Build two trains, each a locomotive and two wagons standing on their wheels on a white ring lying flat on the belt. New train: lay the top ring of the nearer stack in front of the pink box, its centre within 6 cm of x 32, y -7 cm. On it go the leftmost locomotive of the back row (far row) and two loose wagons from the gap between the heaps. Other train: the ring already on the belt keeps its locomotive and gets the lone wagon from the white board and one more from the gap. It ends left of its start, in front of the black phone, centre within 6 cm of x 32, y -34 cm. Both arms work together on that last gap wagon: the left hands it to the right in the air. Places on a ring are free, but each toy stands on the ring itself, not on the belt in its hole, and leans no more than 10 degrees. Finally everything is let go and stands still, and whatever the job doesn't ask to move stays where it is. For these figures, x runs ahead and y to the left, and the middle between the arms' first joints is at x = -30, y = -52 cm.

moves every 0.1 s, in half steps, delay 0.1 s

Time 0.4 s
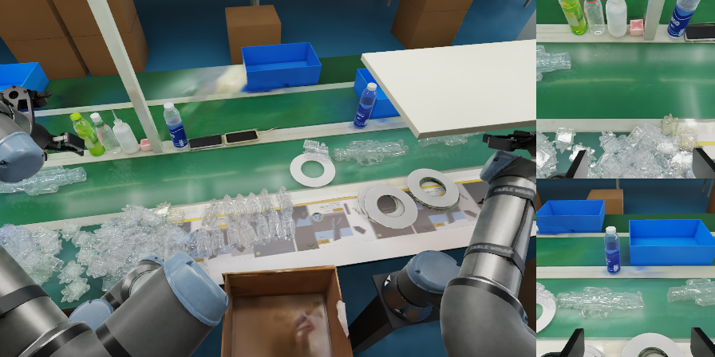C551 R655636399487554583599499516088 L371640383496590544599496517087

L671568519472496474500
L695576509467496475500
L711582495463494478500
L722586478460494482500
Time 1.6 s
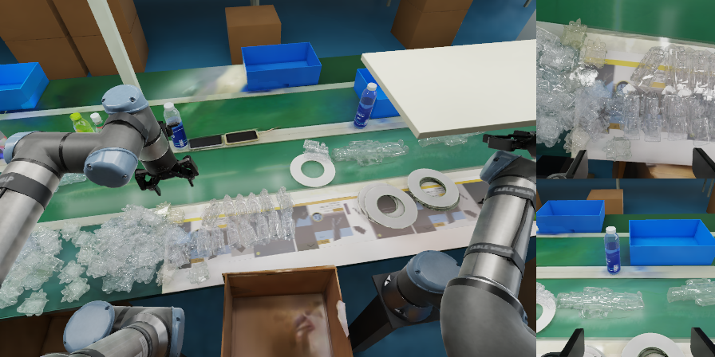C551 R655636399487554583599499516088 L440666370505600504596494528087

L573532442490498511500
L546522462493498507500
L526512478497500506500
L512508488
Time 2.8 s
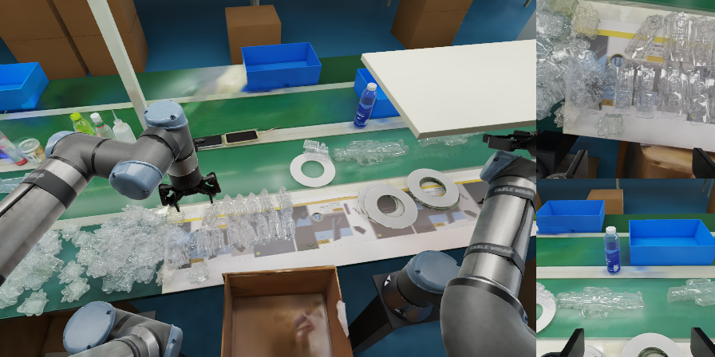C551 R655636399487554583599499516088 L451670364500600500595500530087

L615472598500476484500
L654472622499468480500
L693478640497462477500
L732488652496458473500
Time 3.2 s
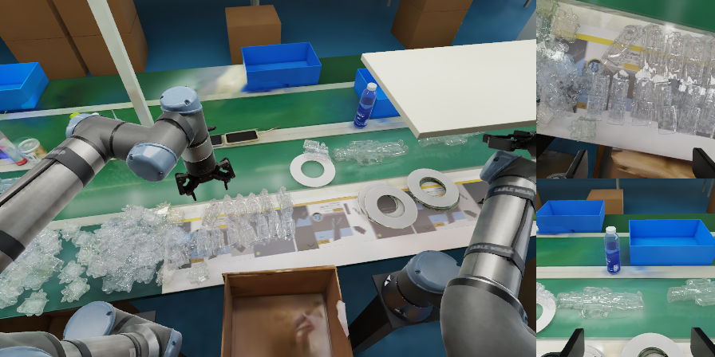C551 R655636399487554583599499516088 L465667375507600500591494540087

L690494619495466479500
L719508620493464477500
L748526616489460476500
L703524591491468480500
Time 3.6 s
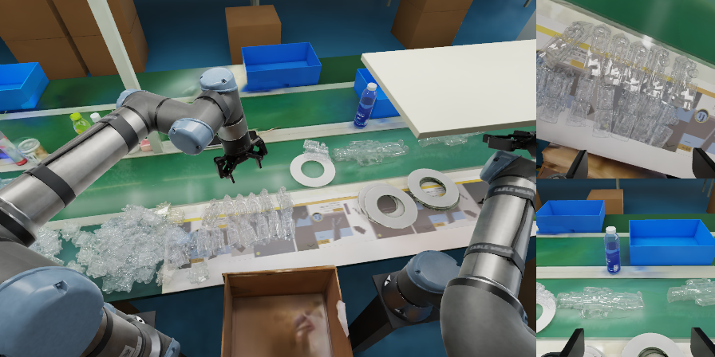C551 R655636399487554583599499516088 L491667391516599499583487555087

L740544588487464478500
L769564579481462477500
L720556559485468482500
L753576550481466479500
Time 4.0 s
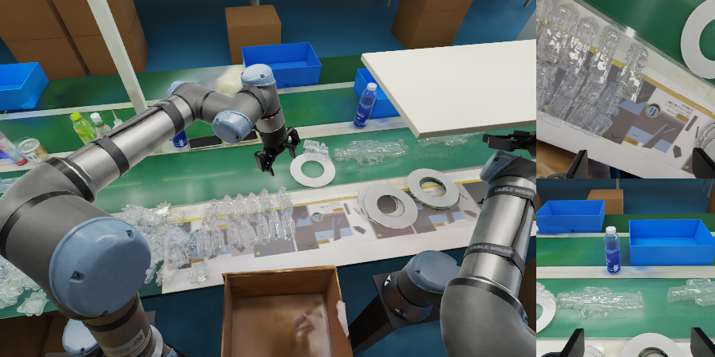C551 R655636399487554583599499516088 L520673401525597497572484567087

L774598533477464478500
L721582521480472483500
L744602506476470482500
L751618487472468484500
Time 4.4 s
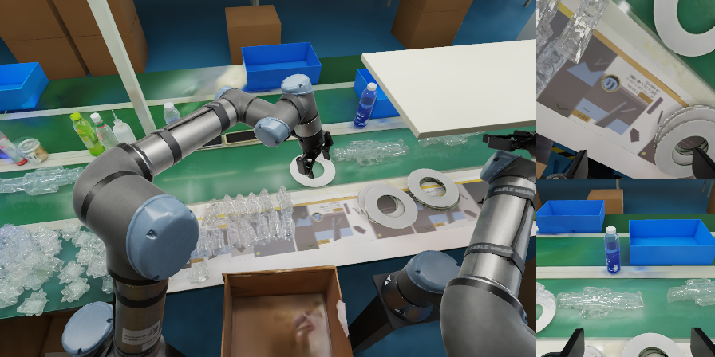C551 R655636399487554583599499516088 L549683405533594492561485578087

L698596485478474487500
L709610468476474486500
L703616455473474488500
L703622443472476488500
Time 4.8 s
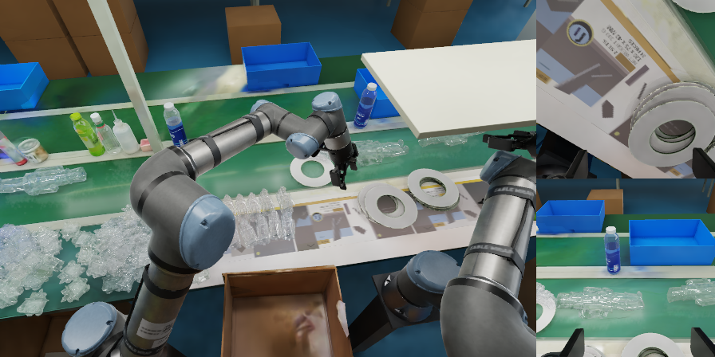C551 R655636399487554583599499516088 L575697403539591487551490586087

L687620437473478490500
L657606438477482493500
L615580450483486493500
L574552467488490496500
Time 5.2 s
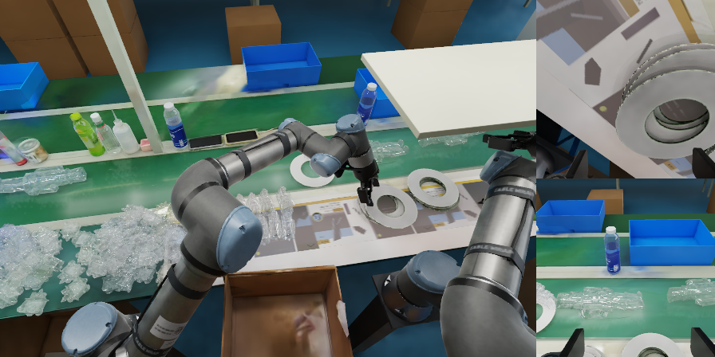C551 R655636399487554583599499516088 L596711395544588481543498590087

L543530482492494497500
L521514493
L510506499
L506500501
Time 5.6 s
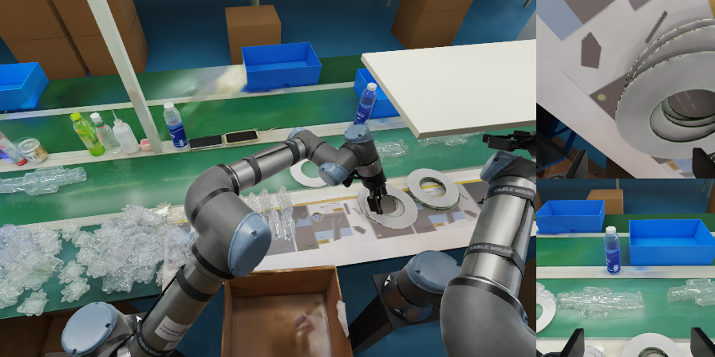C551 R655636399487554583599499516088 L601714393545587479540501591087

L504498503
L502498502
hold
hold
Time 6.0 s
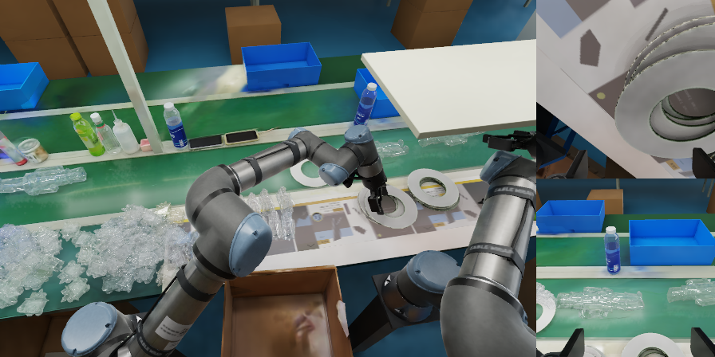C551 R655636399487554583599499516088 L602714393546586479540500591087

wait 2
L504510499502500500478
L509520495500500500478
L513530492500500500478
L516532488
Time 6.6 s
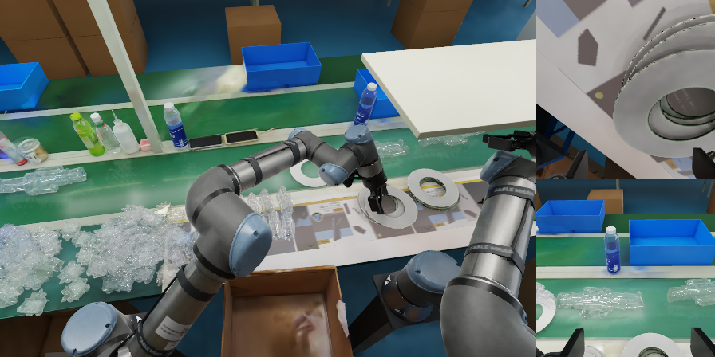C551 R655636399487554583599499516088 L602715393546586480540500591076

L518536487500500502489
L520536487
L520538487
L518536487
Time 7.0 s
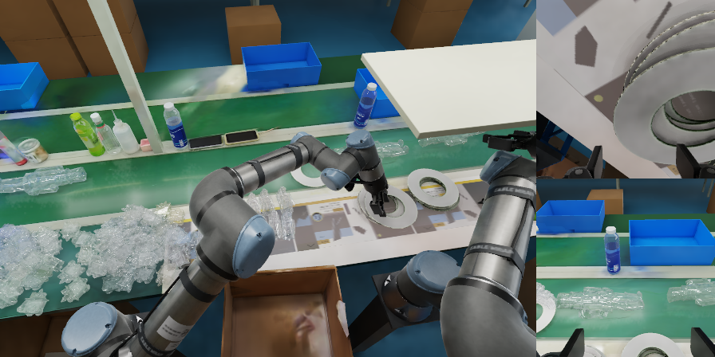C551 R655636399487554583599499516088 L604720391546587480540500591065

L518534487
L516532488
L516530488
L516528490
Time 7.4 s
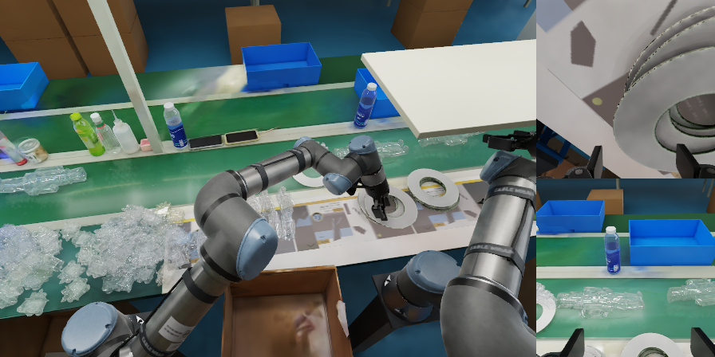C551 R655636399487554583599499516088 L606724390546587480540500591065

L514526490
L511522492
L511520492
L511520494
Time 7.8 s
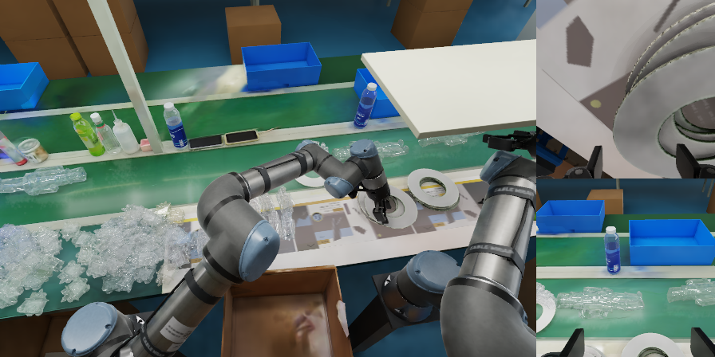C551 R655636399487554583599499516088 L608726389545587480540500591065

L511518494
L509518493
L509516493
L507514495
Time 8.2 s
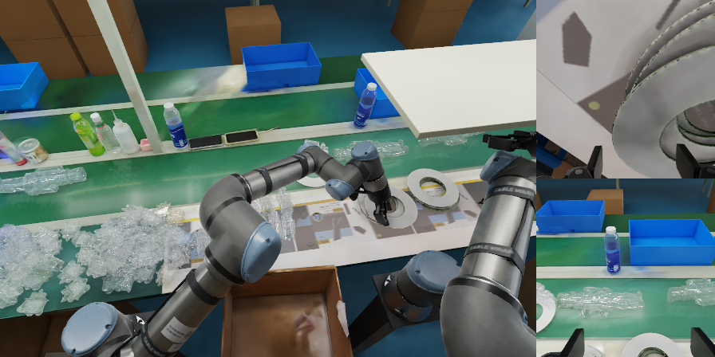C551 R655636399487554583599499516088 L609728389545587480540500591065

L507512495
L507510495
L507510495
L507510495
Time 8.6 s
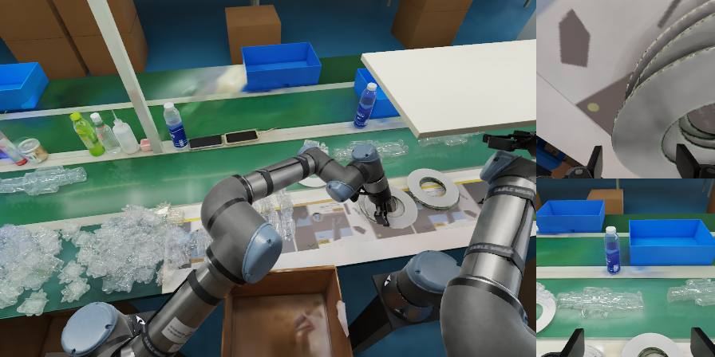C551 R655636399487554583599499516088 L609730388545587480540500591065

L505510497
L505508497
L505508497
L505508497
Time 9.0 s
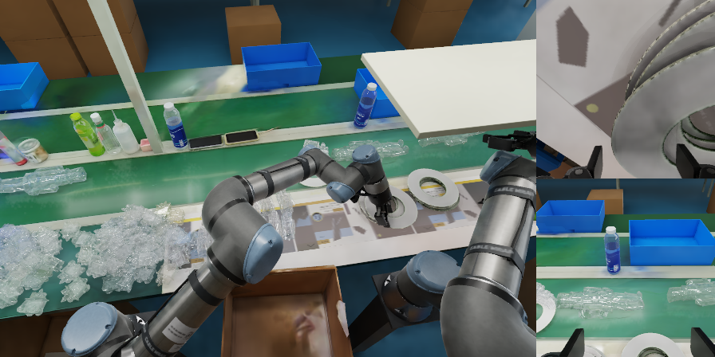C551 R655636399487554583599499516088 L610731388545587480540500591065

L505508497
L505508495
L505508495
L505508495
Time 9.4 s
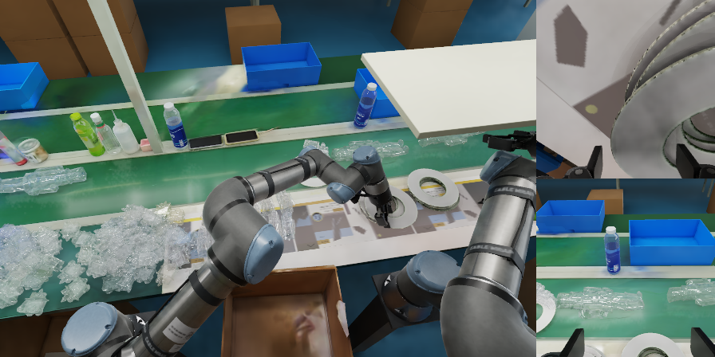C551 R655636399487554583599499516088 L610732388545587480540500591065

L505508497
L505508497
L505506497
L503504496
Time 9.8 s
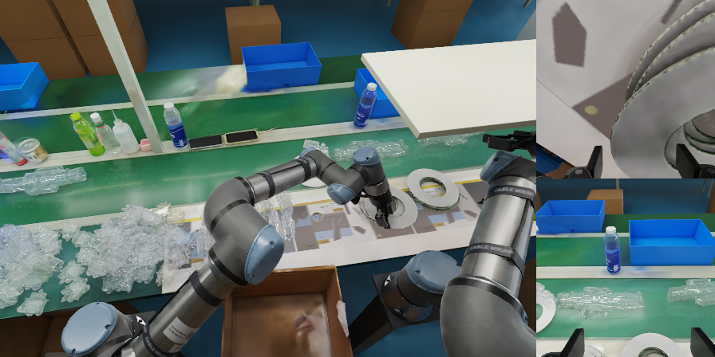C551 R655636399487554583599499516088 L611732388545587480540500591065

L502502498
hold
hold
L500502498500500500460
L500500498500500500460
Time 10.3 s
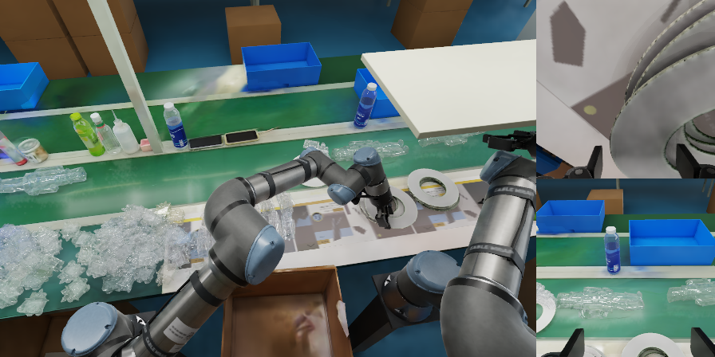C551 R655636399487554583599499516088 L611733388546587480540500591065

L500500498500500500460
hold
L500498500500500500460
L498498500500500500460
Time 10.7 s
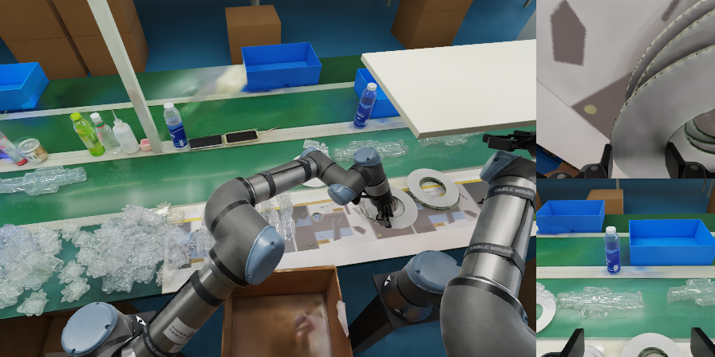C551 R655636399487554583599499516088 L611733388546587480540500592048

L498490500500500500460
L498482500500500500460
L498460500
L500438500
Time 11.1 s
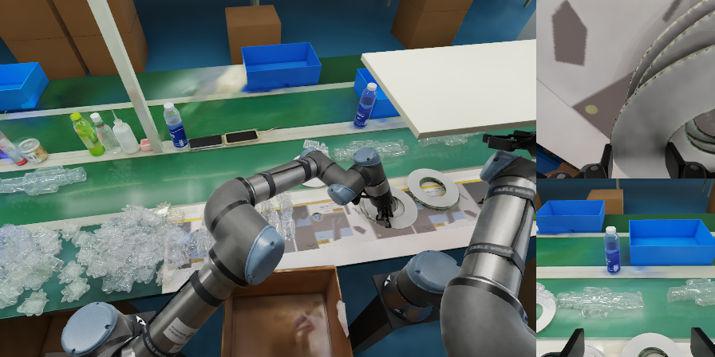C551 R655636399487554583599499516088 L611732387545587479540501592048

L500436500
L502438502
L502424502
L502408502
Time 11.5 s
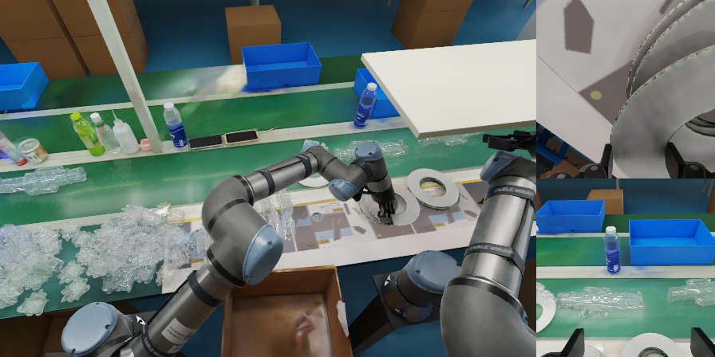C551 R655636399487554583599499516088 L611725387545587479540501592048

L502390502
L502378502
L502402502
L500430500
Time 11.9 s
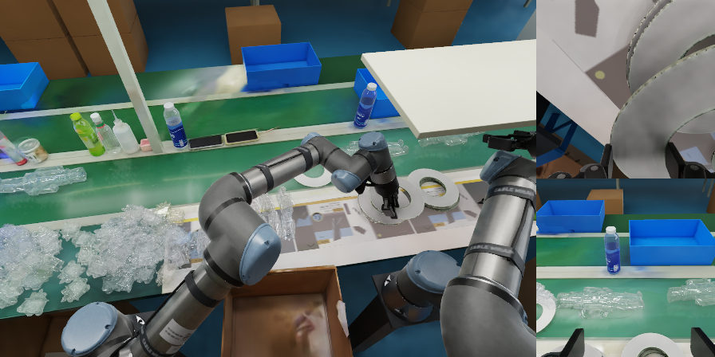C551 R655636399487554583599499516088 L611713387545587479540501592048

L500456500
L500474500
L500484500
L502488502
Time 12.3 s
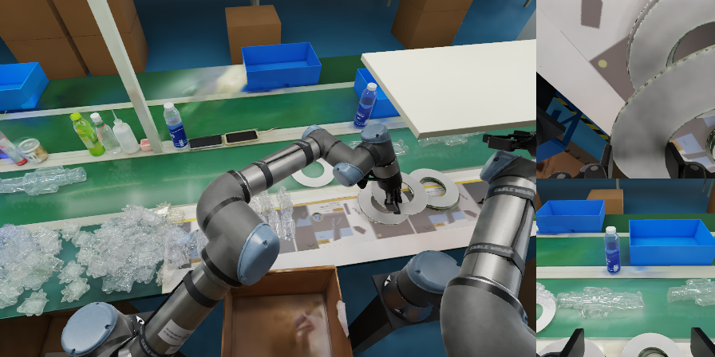C551 R655636399487554583599499516088 L611709387545587479540501591048

L502492502
L502494502
hold
hold
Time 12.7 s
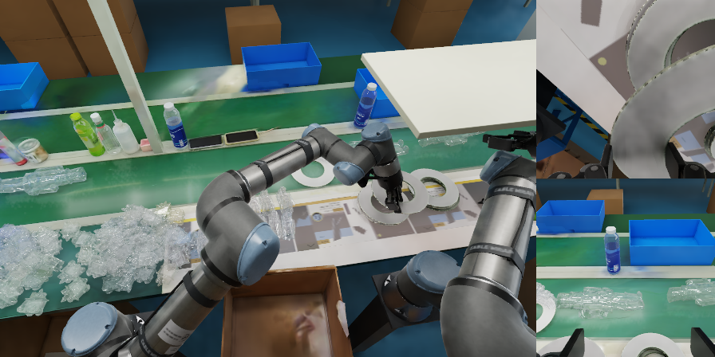C551 R655636399487554583599499516088 L611707388546587480540500591048

hold
L498504500
L498504500
L498504500
L498504500
hold
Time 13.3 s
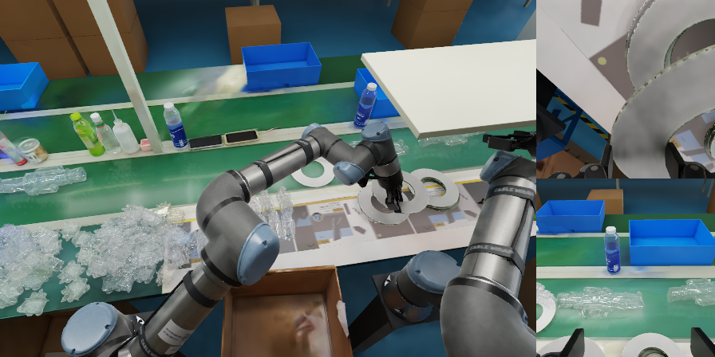C551 R655636399487554583599499516088 L611708387545587480540500591048

hold
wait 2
L490498515
L454496554504500503490
L399494610507502505490
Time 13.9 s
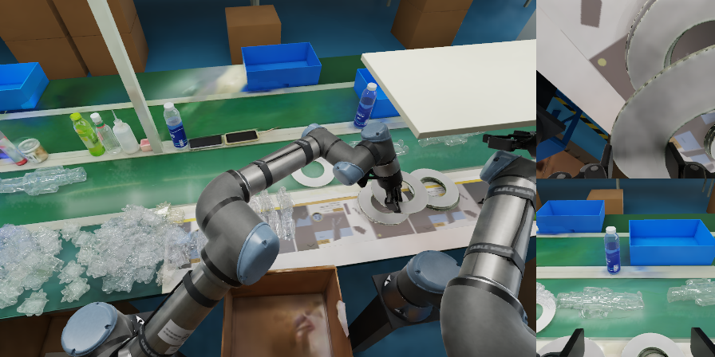C551 R655636399487554583599499516088 L610708389546587480540500591048

L329492671511502508490
L346492651509502507490
L286490685511502510490
L332492637507502509490
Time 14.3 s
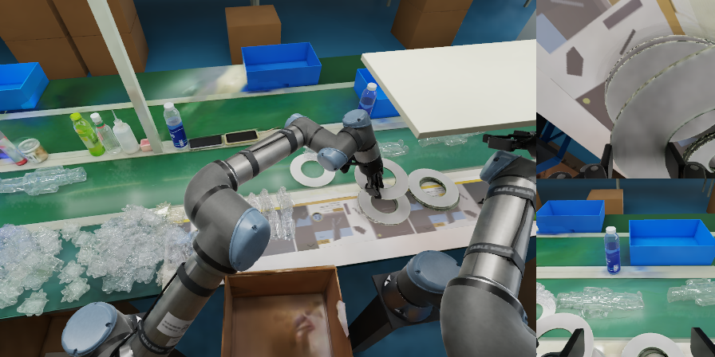C551 R655636399487554583599499516088 L593707407543589483541497591048

L267492667508502511490
L315494626505502509490
L243492652506504511490
L297494613505504509490
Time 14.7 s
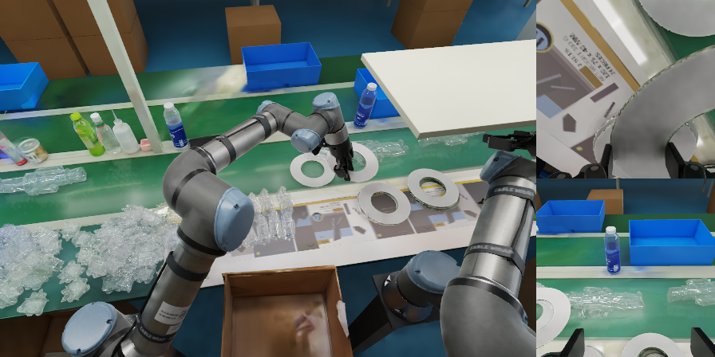C551 R655636399487554583599499516088 L568706425539591486542496591048

L224492631504504511490
L284494595503504509490
L216492601502506510490
L281494572501504508490
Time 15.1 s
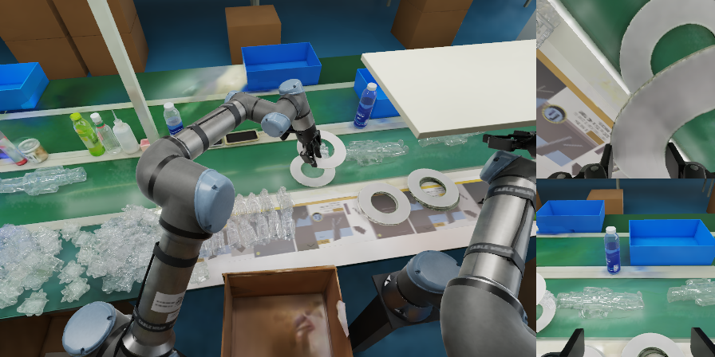C551 R655636399487554583599499516088 L539705439536593487544496590048

L223492570501506510490
L287494547501504508490
L242494538499506508490
L221494525497506508490
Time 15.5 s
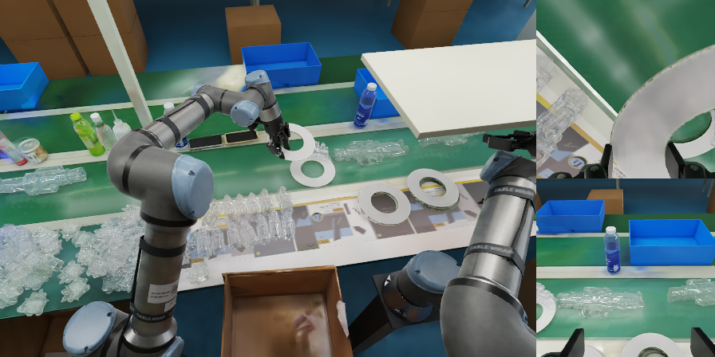C551 R655636399487554583599499516088 L510704447532594487546497589048

L273496515497506506490
L273498503497506506490
L301498493497506504490
L338498488497504504490
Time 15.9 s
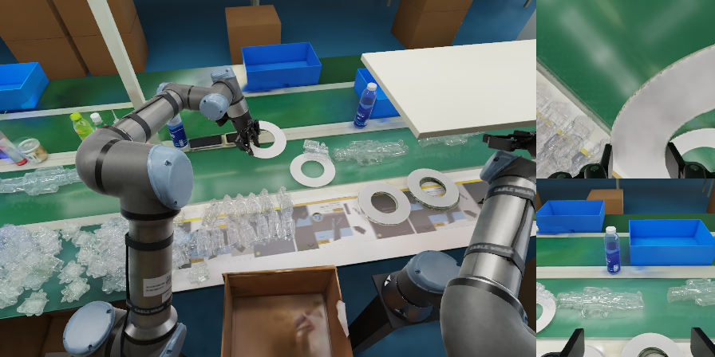C551 R655636399487554583599499516088 L481703449529594485548499588048

L386500489
L432500492
L464500495
L482500497
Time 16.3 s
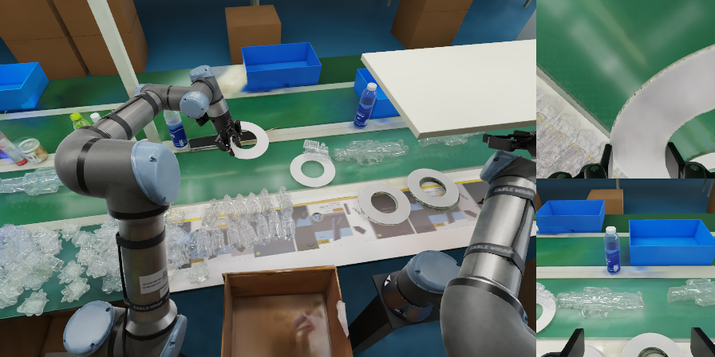C551 R655636399487554583599499516088 L468703448528595484549500587048

L492500497
L496502497
hold
hold
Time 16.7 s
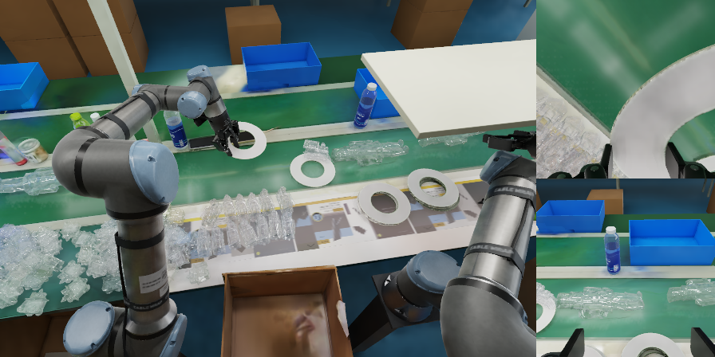C551 R655636399487554583599499516088 L467703448528595484549500587048

hold
L485506504498502500490
L438520511
L368544519496506499490
L287572521494508499490
L310566514494508499490
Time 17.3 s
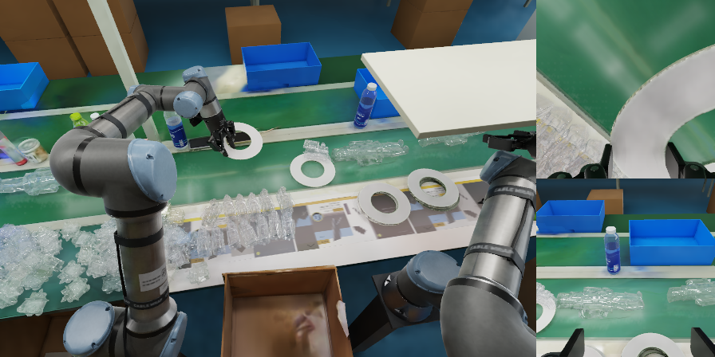C551 R655636399487554583599499516088 L457706449528594483550501586048

L255582504492510499490
L207596483491512495490
L256580480491510495490
L216592454489512492490
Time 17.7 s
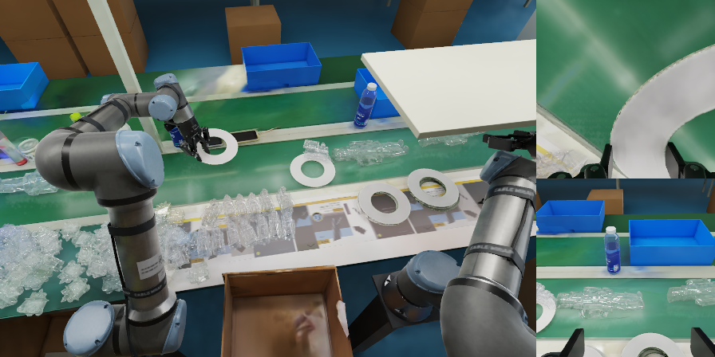C551 R655636399487554583599499516088 L426715450528594478554503584048

L292568459493508493490
L255580431492510489490
L316560444493508491490
L284572417492510487490
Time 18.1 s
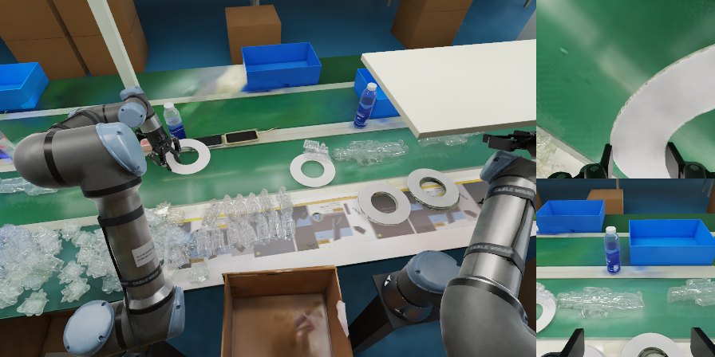C551 R655636399487554583599499516088 L398724444530592474557504582048

L269576395492510483490
L315562410494508485490
L317562396494508483490
L343554400496508483490
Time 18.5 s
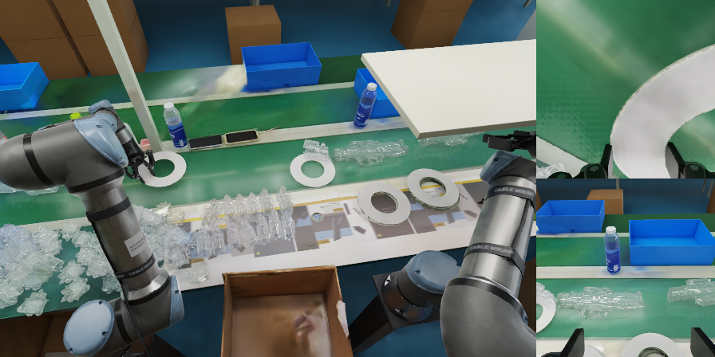C551 R655636399487554583599499516088 L374732433534589470561503579048

L373544414498506486490
L412532438498504490490
L447520462499502494490
L473512480
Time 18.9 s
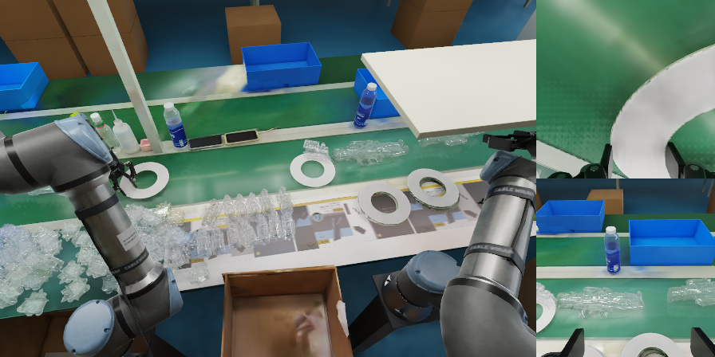C551 R655636399487554583599499516088 L359736424538587469563500578048

L487508490
L495504495
L498504498
hold
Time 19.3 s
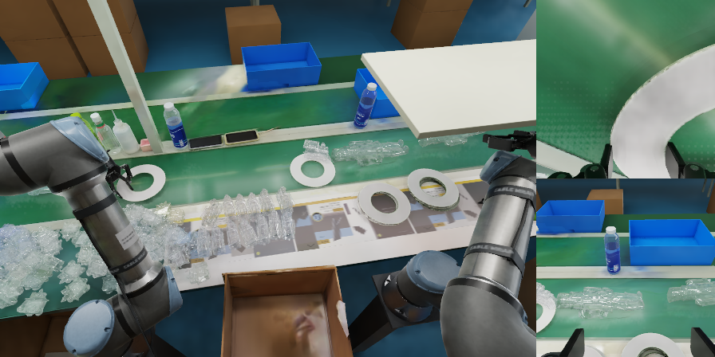C551 R655636399487554583599499516088 L358737423539587469563500578048

hold
L500504500
L500504502
L500506500
L500506500
L500506500
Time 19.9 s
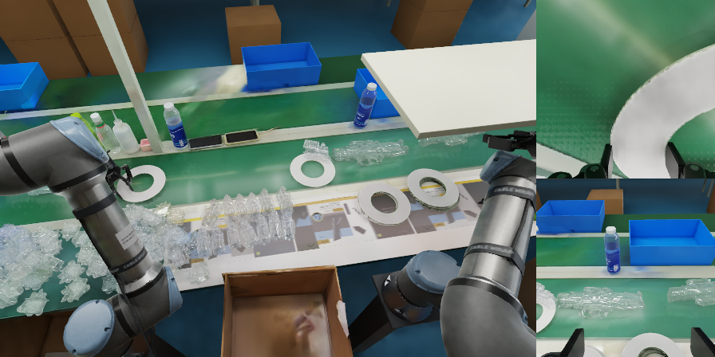C551 R655636399487554583599499516088 L358738423539586468563500578048

L500506500
L500506500
L500508500
L500508500
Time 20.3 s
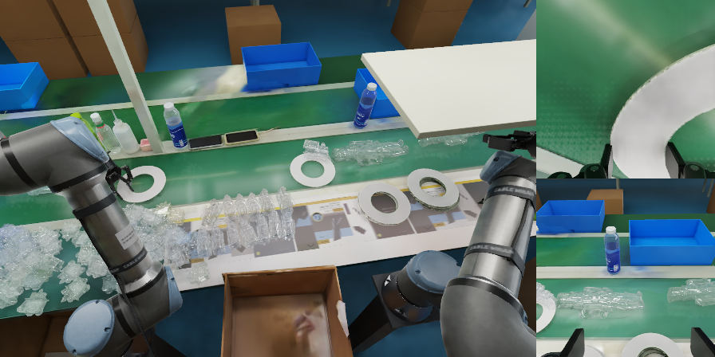C551 R655636399487554583599499516088 L358739423539586468563500578048

L500508500
L500508500
L500508500
L500506500
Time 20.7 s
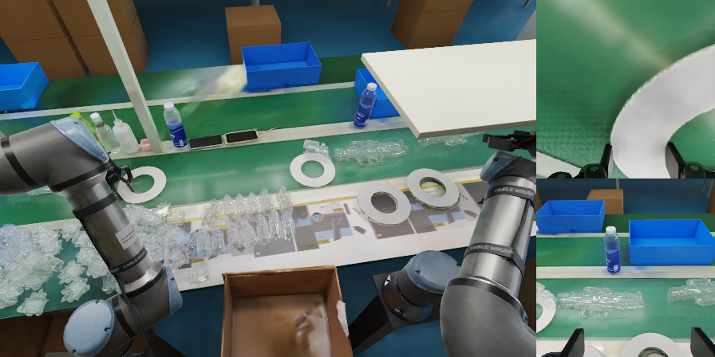C551 R655636399487554583599499516088 L358740423539586468563500578048

L500500500
hold
L500498500
L500496500
L500494498
L500492498
L500490498
L502488500
L502490500
L500492500
L500492502
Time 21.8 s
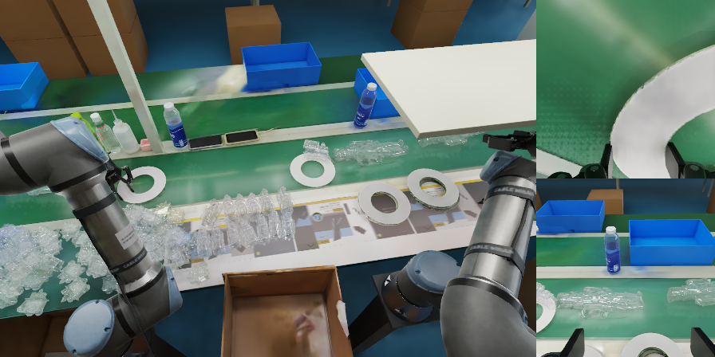C551 R655636399487554583599499516088 L358739422539586468563500578048

L500494502
L500494502
L500494502500500500518
L500496502500500500518
L500496502500500500518
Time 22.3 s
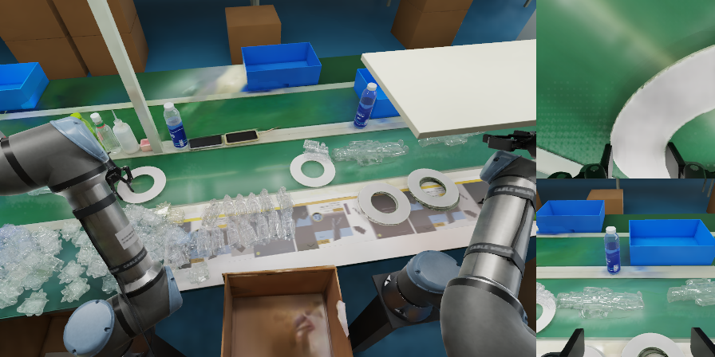C551 R655636399487554583599499516088 L358739422539586468563500578048

L500498502500500500518
L500488500500500500517
L500478500
L502458500
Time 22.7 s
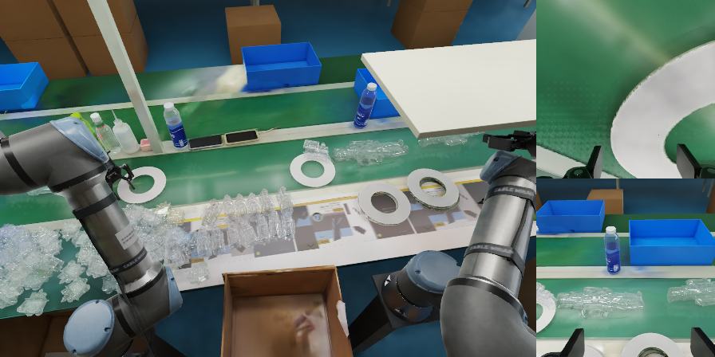C551 R655636399487554583599499516088 L358738422539586468563500578066

L502440500
L506440501505504505500
L510444501509508507500
L512450502518516515500
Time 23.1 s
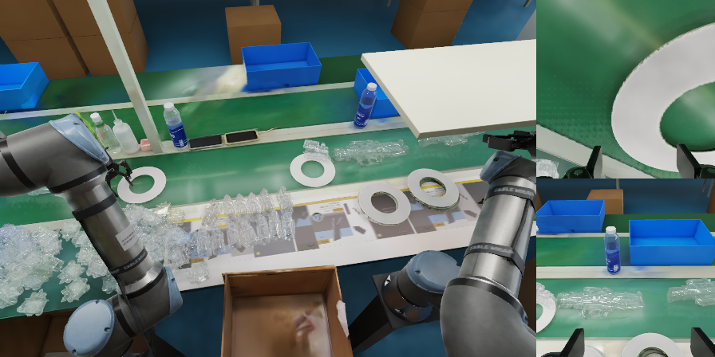C551 R655636399487554583599499516088 L358731423538587469563500577066

L514458502525524522500
L516460502532530527500
L516462502536534530500
L516462502538536532500
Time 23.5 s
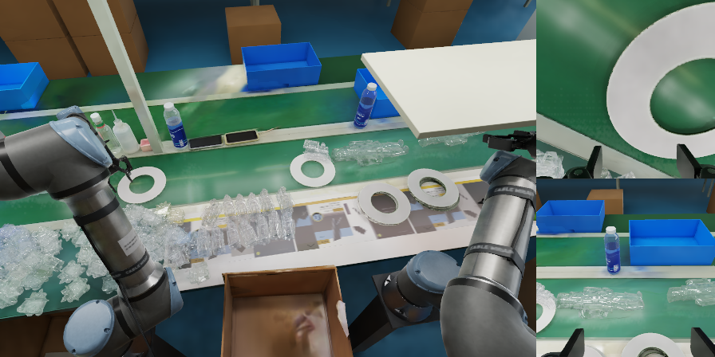C551 R655636399487554583599499516088 L359725423527593476571498571066

L516462502538536532500
L516462504538536532500
L518462505538536532500
L518462505532532529500
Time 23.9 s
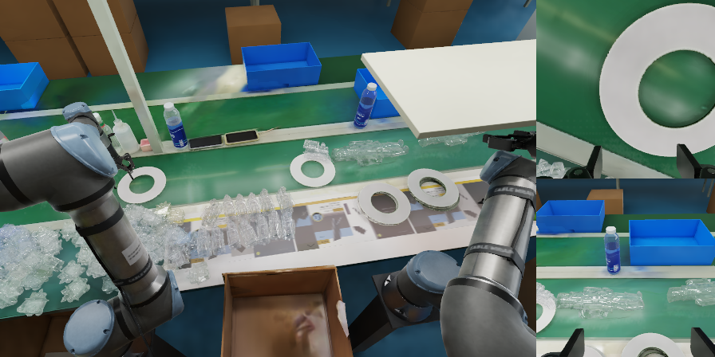C551 R655636399487554583599499516088 L361721424512599488581498559066

L518462503529528524500
L514472502520518517500
L510482499513512510500
L506492499507506505500
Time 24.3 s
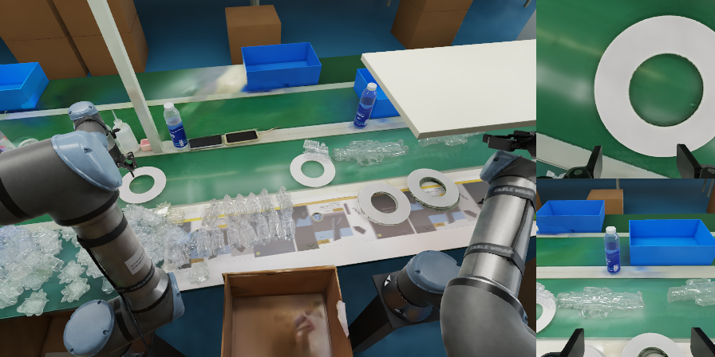C551 R655636399487554583599499516088 L363716424501600499587500550066

L502498498
hold
hold
hold
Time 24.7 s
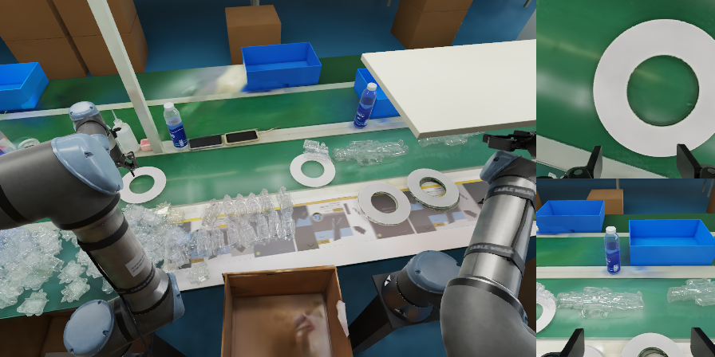C551 R655636399487554583599499516088 L363715424500600500587500549066

hold
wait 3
L509500509
L535496540
L577494582
